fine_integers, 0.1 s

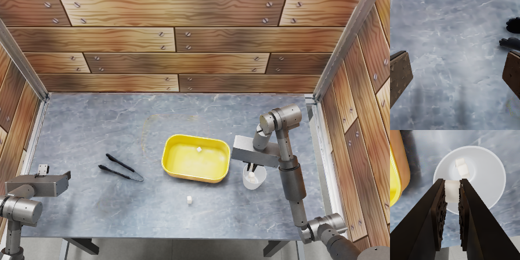R 413 -221 132, 0 0 -100, -23 -97 0, 9. L 373 437 146, 59 -1 -81, 0 -100 1, 78. Camera -34 -44 1188, 49 1 -87, 1 -100 -1
41298,-22072,13229,-31183,3560,-56,920,37344,43715,14623,29765,-12,9678,7800

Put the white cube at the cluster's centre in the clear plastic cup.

40382,-23622,9860,-31381,2457,67,575,37291,43955,14517,29774,-11,9661,7800
